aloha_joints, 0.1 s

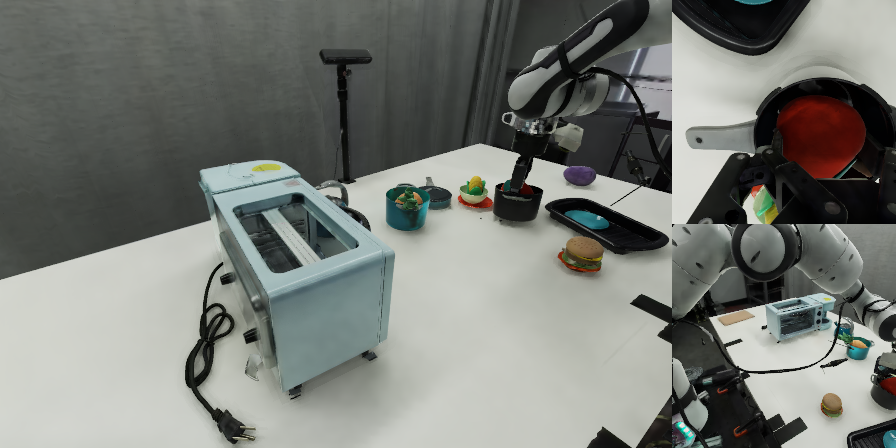R joints -19 49 -7 -82 8 132 -49, 659 -301 74, 1 0 -100, -35 94 0, 68. Camera 272 546 458, 71 -49 -50, -57 -82 -2
[-0.336, 0.862, -0.118, -1.436, 0.134, 2.307, -0.849, 0.81]

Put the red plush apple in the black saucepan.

[-0.336, 0.862, -0.118, -1.436, 0.136, 2.307, -0.850, 0.40]
